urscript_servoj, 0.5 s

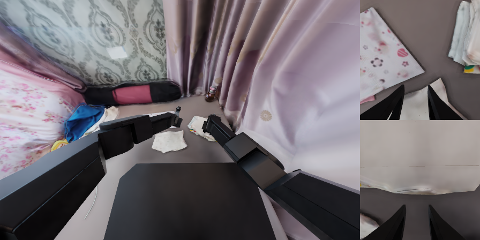R joints -24 8 35 -56 -38 -45 67, 531 -172 81, -2 0 -100, -40 -92 1, 31. L joints 44 -9 -85 45 69 17 -34, 612 54 86, 31 -17 -94, -39 -92 3, 33. Torso joints 328. Base. Camera 221 24 757, 53 1 -85, -1 -100 -1
servoj([-0.4209, 0.1462, 0.6126, -0.9752, -0.6682, -0.7829, 1.1677]) # right
rq_move(176) # right
servoj([0.7605, -0.1532, -1.4783, 0.7850, 1.2075, 0.2884, -0.5999]) # left
rq_move(171) # left
set_torso([0.328])
set_base([0.000, 0.000, 0.0000])

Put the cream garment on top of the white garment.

rq_move(172) # right
rq_move(169) # left
set_base([0.016, -0.017, -0.0453])
